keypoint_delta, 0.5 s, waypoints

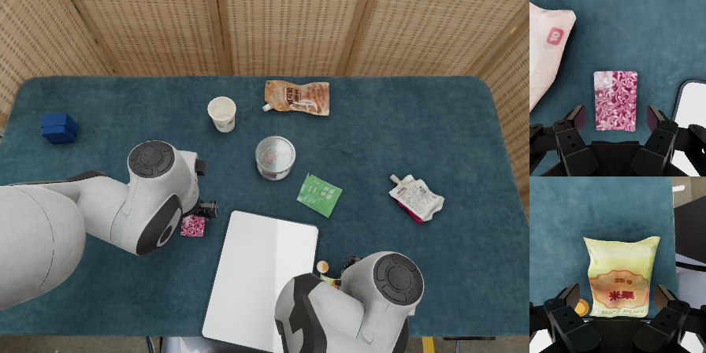R 184 814 43, 0 100 -1, -19 -1 -98, 85. L -166 818 224, 0 100 0, 100 0 -8, 70. Camera 865, 1 93 37, 100 -1 0

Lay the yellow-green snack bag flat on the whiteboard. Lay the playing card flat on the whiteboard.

R500535496499501500499500500 L499532501504500500495500500
